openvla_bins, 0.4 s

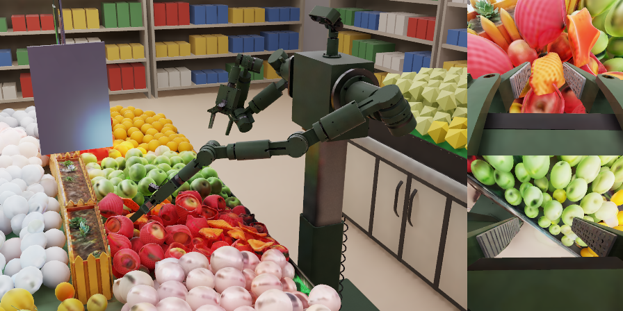R -70 -108 2390, -27 94 20, -83 -34 45, 85. L -338 209 1831, -72 59 37, 26 -27 93, 55. Camera 984, 0 -94 -34

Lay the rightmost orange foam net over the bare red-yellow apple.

128 128 128 128 128 128 255 128 129 127 128 127 128 210
